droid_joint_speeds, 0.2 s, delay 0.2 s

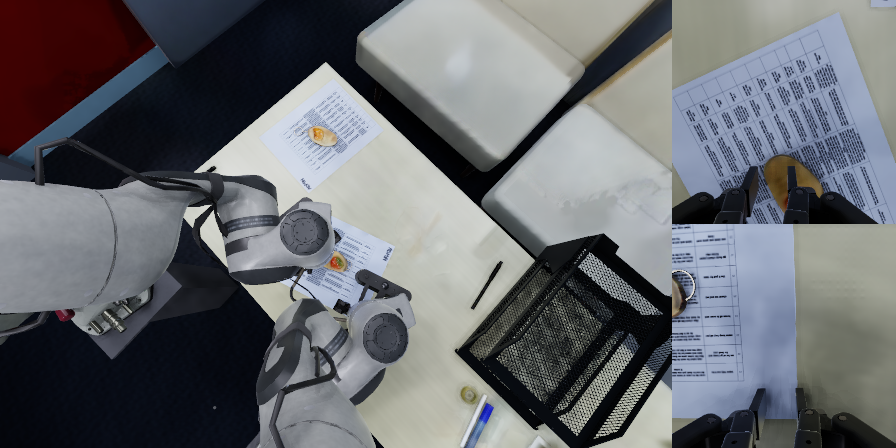R joints 34 8 -12 -164 28 170 -21, 326 -202 14, -1 3 -100, 25 -97 -4, 28. L joints -54 18 10 -138 -9 155 -119, 364 -30 44, 0 1 -100, 99 -14 0, 28. Camera 340 -113 852, 14 12 -98, 67 -75 0

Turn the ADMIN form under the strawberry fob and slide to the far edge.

[0.00, 0.00, 0.00, 0.00, 0.00, 0.00, 0.00, 0.68, -0.21, -0.25, 0.09, -0.43, 0.05, 0.21, -0.66, 0.68]
